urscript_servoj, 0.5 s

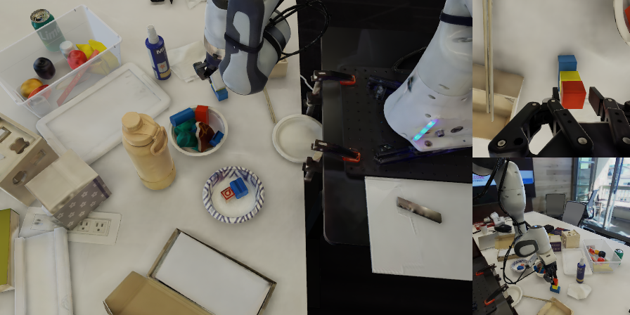R joints 4 44 -15 -137 17 189 39, 463 -165 86, 11 -22 -97, 88 47 0, 44. Camera 364 511 921, 3 -46 -89, -100 -8 0
servoj([0.0776, 0.7635, -0.2600, -2.3978, 0.2904, 3.2935, 0.6721])
rq_move(126)

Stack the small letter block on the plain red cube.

servoj([0.2691, 0.5488, -0.3208, -2.5651, 0.2000, 3.2160, 0.4964])
rq_move(127)
